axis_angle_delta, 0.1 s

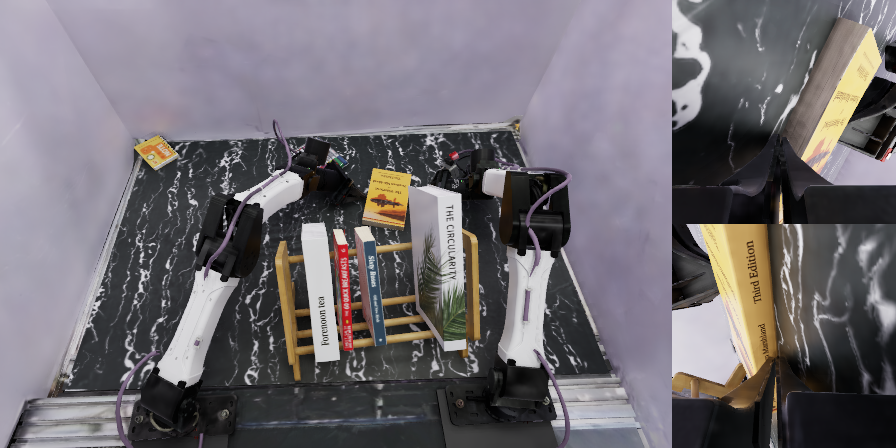R 489 -209 8, 31 85 -43, -15 -40 -90, 0. L 522 -75 11, 36 -67 -64, 30 -57 77, 0. Camera -119 4 830, 56 -1 -83, -4 -100 -2

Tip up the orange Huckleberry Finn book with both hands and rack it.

right position: 0.2 0.7 -0.5; rotation: -0.91 0.21 -0.36 2.4
left position: -0.5 -0.2 -0.9; rotation: 0.41 0.88 -0.24 1.1
